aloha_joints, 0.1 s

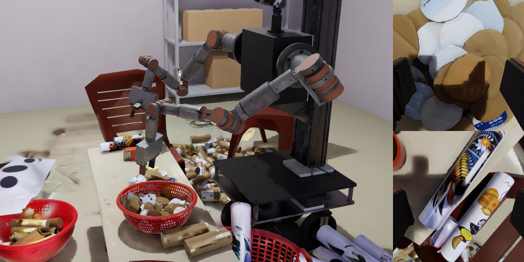R joints -79 52 103 -119 41 115 -21, 463 -453 162, 30 -1 -95, 63 -75 20, 72. L joints -139 -109 146 -41 -33 72 -14, 528 -30 71, 8 -20 -98, -74 -67 7, 63. Camera 944 1739 902, -32 -88 -34, -94 34 0
[-2.430, -1.907, 2.544, -0.715, -0.570, 1.263, -0.243, 0.87, -1.378, 0.903, 1.791, -2.082, 0.708, 2.000, -0.358, 1.00]

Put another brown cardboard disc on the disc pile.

[-2.399, -1.809, 2.535, -0.909, -0.570, 1.356, -0.341, 0.86, -1.378, 0.903, 1.791, -2.082, 0.708, 2.000, -0.358, 1.00]
